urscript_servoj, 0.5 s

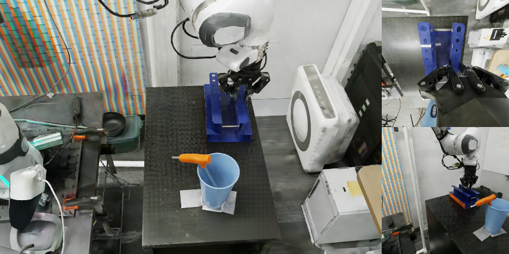R joints 12 24 1 -110 -2 135 105, 612 135 74, 1 0 -100, 100 -2 1, 26. Camera 437 -536 804, 4 62 -78, 100 -5 1
servoj([0.2075, 0.4158, 0.0088, -1.9263, -0.0379, 2.3540, 1.8323])
rq_move(180)

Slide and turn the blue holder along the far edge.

servoj([0.2080, 0.4157, 0.0073, -1.9293, -0.0352, 2.3477, 1.8166])
rq_move(122)
